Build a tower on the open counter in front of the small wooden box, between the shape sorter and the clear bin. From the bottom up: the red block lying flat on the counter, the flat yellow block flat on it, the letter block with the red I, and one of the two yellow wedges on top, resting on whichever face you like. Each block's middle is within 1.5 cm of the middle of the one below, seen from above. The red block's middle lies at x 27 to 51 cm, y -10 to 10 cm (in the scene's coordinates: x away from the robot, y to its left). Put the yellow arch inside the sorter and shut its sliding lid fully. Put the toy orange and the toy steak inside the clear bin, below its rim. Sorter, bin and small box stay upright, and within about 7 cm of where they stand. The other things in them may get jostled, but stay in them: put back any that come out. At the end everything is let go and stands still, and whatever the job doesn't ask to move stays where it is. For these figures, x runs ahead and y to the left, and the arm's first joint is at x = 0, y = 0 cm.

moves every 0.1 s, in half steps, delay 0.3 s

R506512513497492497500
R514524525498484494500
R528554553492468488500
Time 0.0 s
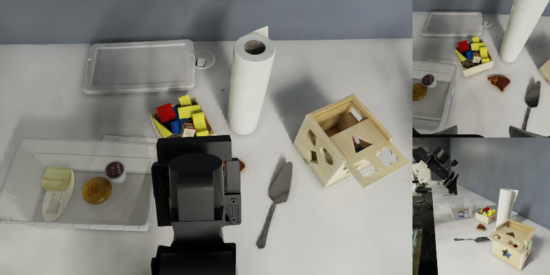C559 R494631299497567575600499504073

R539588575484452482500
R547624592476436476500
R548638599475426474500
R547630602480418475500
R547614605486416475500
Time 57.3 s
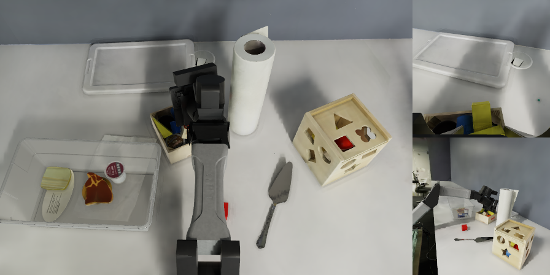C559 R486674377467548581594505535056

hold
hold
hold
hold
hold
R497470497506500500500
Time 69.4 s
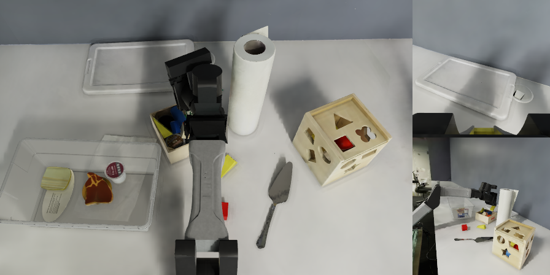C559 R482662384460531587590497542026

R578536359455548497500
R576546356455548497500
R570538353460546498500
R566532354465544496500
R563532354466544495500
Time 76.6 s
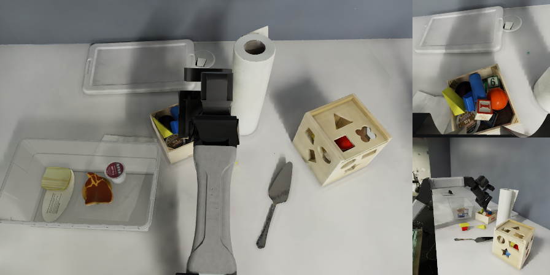C559 R489664354473569567596522516048

R501496501
hold
hold
hold
R499512511497500500500
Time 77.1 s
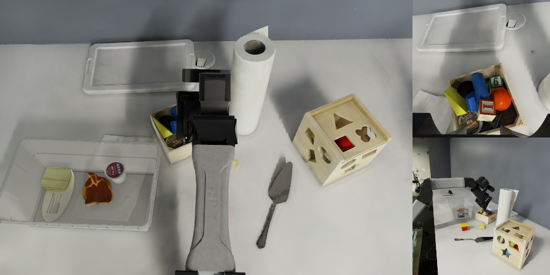C559 R488665355472569566596523517048

R500524524
R501534531
R500544527493498501500
R499532514494498500500
R500516506
hold
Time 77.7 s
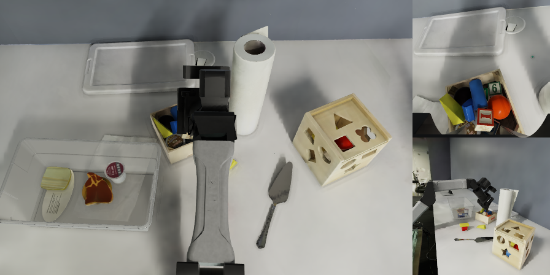C559 R488667359472569567596523517048

hold
R496510501497498503500
R491524502496496504500
R487534503493494507500
R487546503491492508500
R488542505493494507500
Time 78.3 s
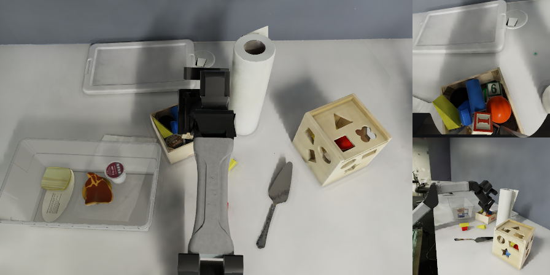C559 R488671360471570565596523517048

R490534501494494505500
R496518501
R497512500
R500512500
R501512499
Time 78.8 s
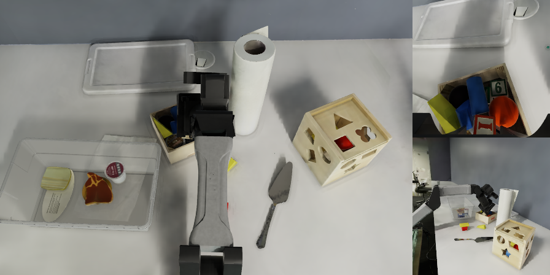C559 R486677361466571562594528519048

R501512499
R503512500
R503512500
R503510500
R503504500
hold
R503496500
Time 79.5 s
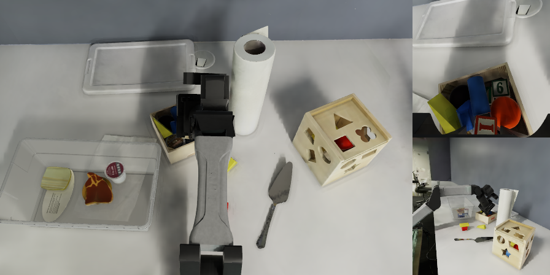C559 R485677361465571561594529520048

hold
hold
hold
hold
hold
hold
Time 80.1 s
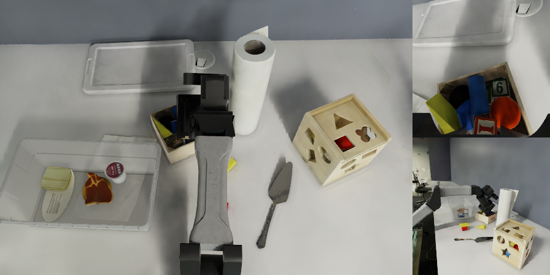C559 R485678361465571561594529520048

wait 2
R500502500499500499495
R500502500499500499495
R500502500500502500490
R501502499500502500490
R501502499500502500490
R502504496497502500490
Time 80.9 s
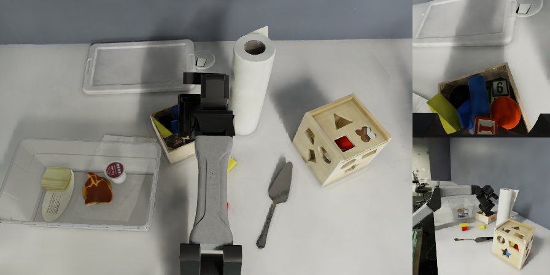C559 R485678361465572560594529520040

R502502496497502500495
R502500496499502499490
R502500496499502499495
R502502496499502499495
R503502497499502499495
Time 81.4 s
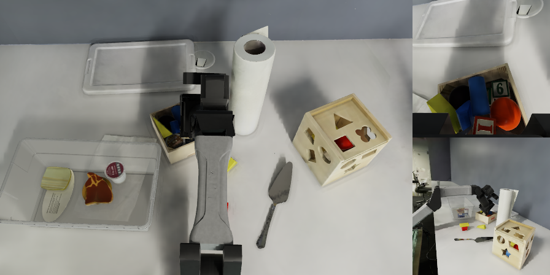C559 R485678362464571561593529521030

R502500496499502499505
hold
hold
hold
hold
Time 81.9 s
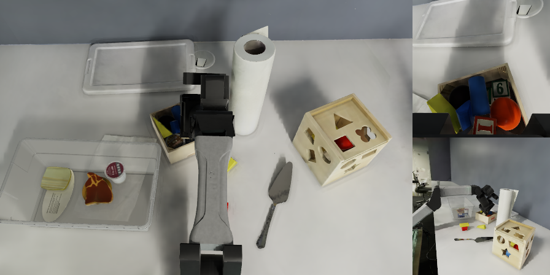C559 R485678362464571561593529521029

hold
R501468499507500499500
R503436497516500500500
R504412496521500500500
R506390498527500500500
R505370493533500501500
R504364486533500501500
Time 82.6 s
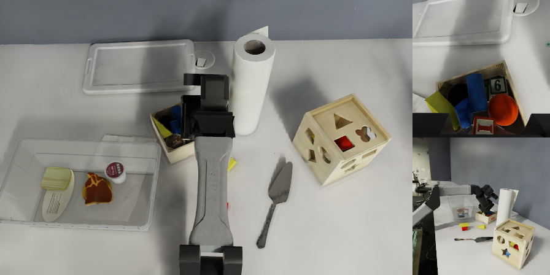C559 R486677360467572561594528519029

R504364456531500499500
R503368434528502499500
R518402409532510493500
R535430400539518490500
R551476380538528485500
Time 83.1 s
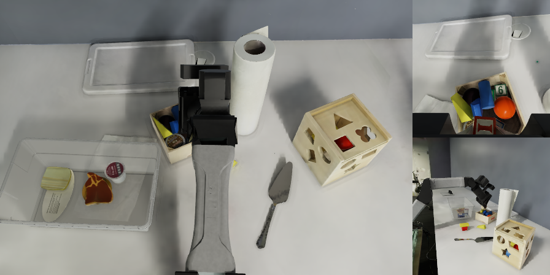C559 R486662357468565569595524521029

R565506374535536482500
R573524374534540481500
R577526382534540481500
R567528404527536482500
R559530424518530484500
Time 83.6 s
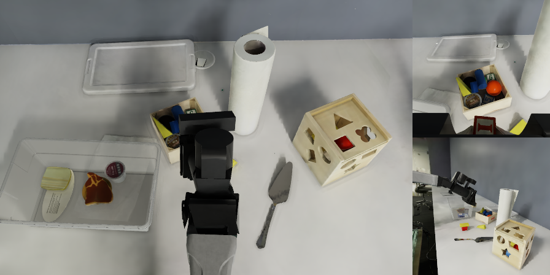C559 R492655330484546587599510513029

R544546456505522488500
R533562477494514490500
R523548496492508494500
R515530505495502497500
R511508512
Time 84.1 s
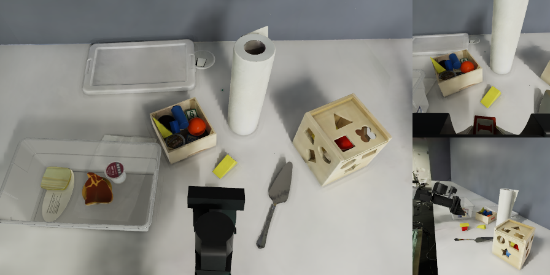C559 R502667311506538592600500493029

R506498513
R503492513
R503490513
R505490514
R503490513
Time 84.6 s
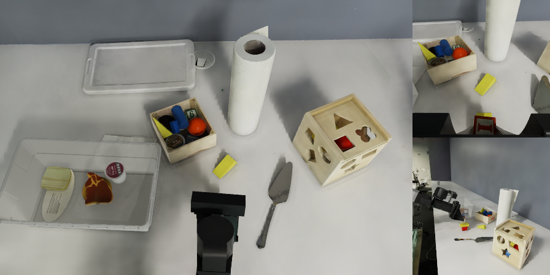C559 R504673309509542590600499490029

R502490511
R499488508
R499486508
R498486507
R498486507
R498486507
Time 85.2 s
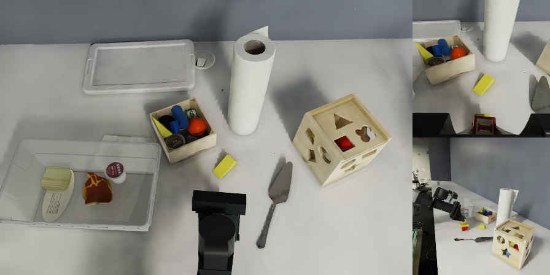C559 R505674310510542590599498490029

R498488504
R498492504
hold
hold
hold
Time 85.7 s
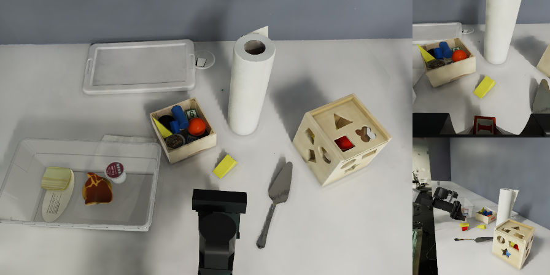C559 R504673311509541591600498491029

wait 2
R500508500499498499500
R499516501499498496500
R499524501499496496500
R499532499496496496500
R498540491493496495500
R498546489490496495500
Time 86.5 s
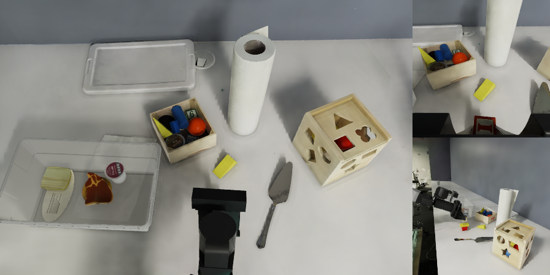C559 R504672312509540591600498491029

R497544484490496498500
R497542484490498498500
R497538484492498499500
R500536484492500499500
R498536483492500499500
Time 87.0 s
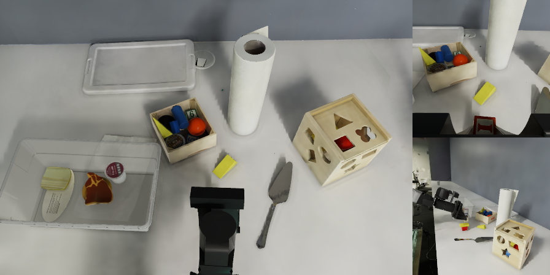C559 R505672314508538592600495493029

R498536483492500499500
R499528487492500499500
R499514493
R499506496
R499506496
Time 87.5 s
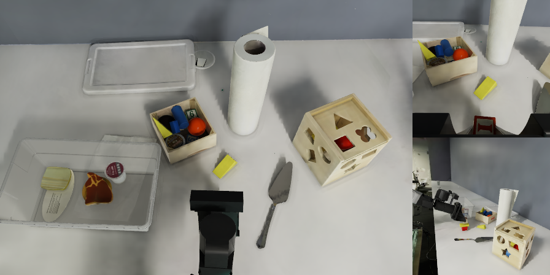C559 R504676312508540591600495494029

R500504497
hold
hold
hold
hold
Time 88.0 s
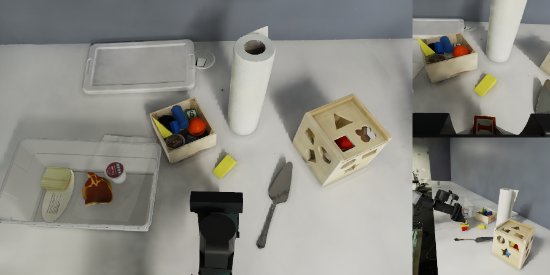C559 R504677312508541591600495494029

R500500500500500500522
R500500500501500501522
R500500500501500501514
hold
hold
hold
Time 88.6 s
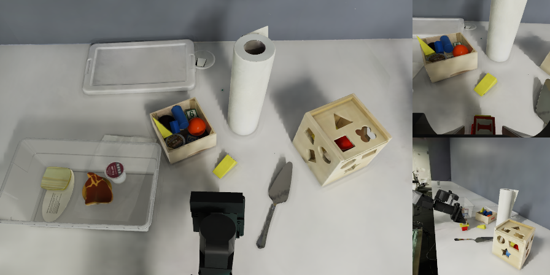C559 R504677312508541591600495494053

hold
hold
R499476501507500499500
R500454500511500498500
R493428519513494494500
R488404540513490491500
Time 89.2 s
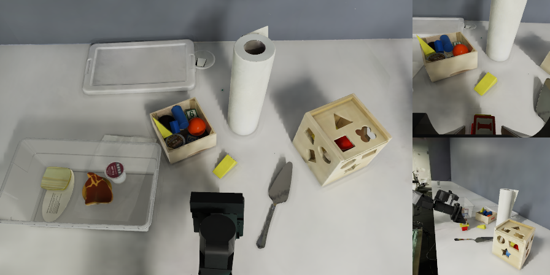C559 R504677311508542591600495494051

R472404592500478484500
R456418635486468478500
R443450657475462474500
R440468659472460474500
R442476655476464476500
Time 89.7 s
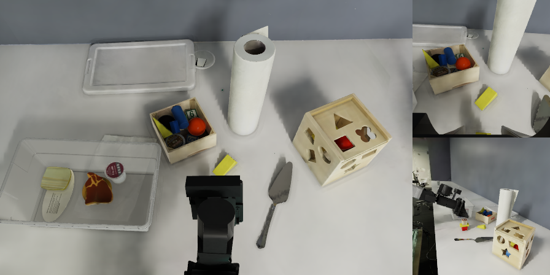C559 R504668316506540591600492497051

R444476654481466479500
R460498626487474482500
R472518602491482487500
R488528562492490491500
R493524541498494494500
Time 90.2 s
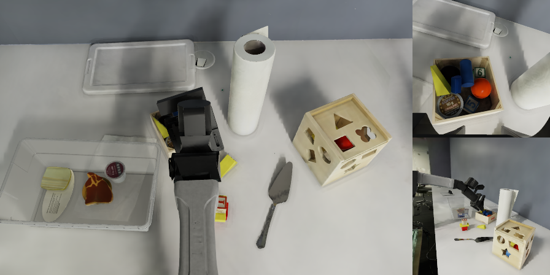C559 R492667350494565576595481524051

R494506521502496496500
R495490512503496497500
R495484512506496498500
R495486512504496499500
R494490511
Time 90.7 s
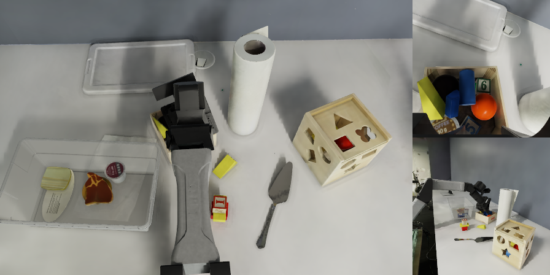C559 R490674359493570571593479530051

R494490511
R495492507
R494500502
R494504500
R496504501
